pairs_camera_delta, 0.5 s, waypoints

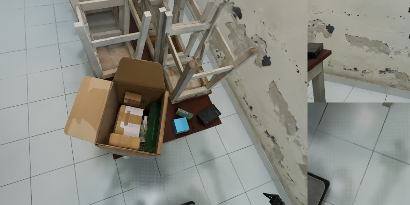R 574 529 849, -44 -11 89, 77 -57 30, 89. L -7 586 632, 80 -56 20, 60 76 -26, 89. Base. Camera 1068, 9 -38 -92

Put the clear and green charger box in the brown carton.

R: position x=+0 y=+0 z=+0 rotation rx=+0.1 ry=+0.0 rz=+0.0 grip=-1 | L: position x=+0 y=+0 z=+0 | base forward=+24 left=-8 turn_left=+1.7
